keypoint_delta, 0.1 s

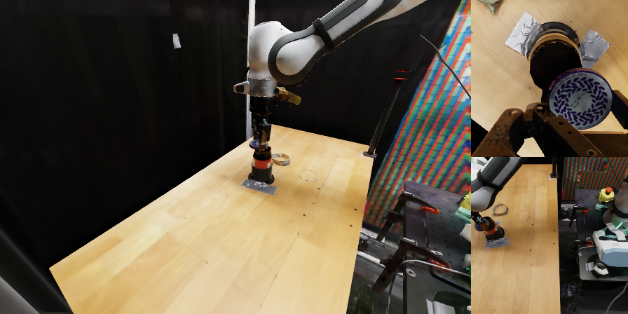R 80 296 600, 0 100 0, 17 0 -99, 66. Camera 460, 0 50 87, 100 0 0

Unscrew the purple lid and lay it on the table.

R447520437523501459477500538
